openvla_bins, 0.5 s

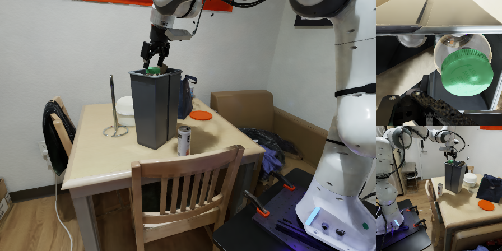R -150 -246 860, -28 80 52, -50 34 -80, 88. Camera 525, 5 -91 -42

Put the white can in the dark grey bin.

165 128 103 128 127 128 255
